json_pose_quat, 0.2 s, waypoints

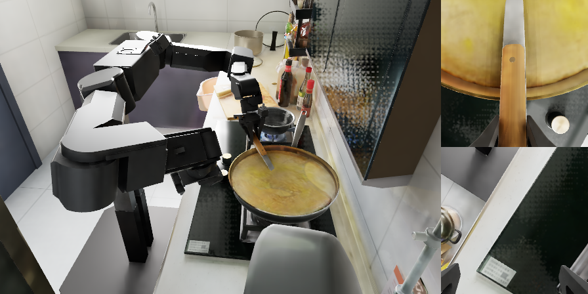R 238 -280 160, -17 28 -95, 86 51 0, 83. L 404 -58 193, 21 -39 -90, -89 -46 -1, 21. Camera 370 -918 741, -8 82 -56, 100 9 0
{"right": {"position": [0.238, -0.280, 0.160], "rotation": [0.142, -0.489, -0.857, -0.080], "gripper": 0.083}, "left": {"position": [0.404, -0.058, 0.193], "rotation": [0.115, 0.832, -0.506, 0.197], "gripper": 0.021}}

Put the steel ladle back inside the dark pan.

{"right": {"position": [0.238, -0.281, 0.160], "rotation": [0.142, -0.488, -0.857, -0.080], "gripper": 0.085}, "left": {"position": [0.403, -0.058, 0.188], "rotation": [0.119, 0.833, -0.504, 0.196], "gripper": 0.000}}
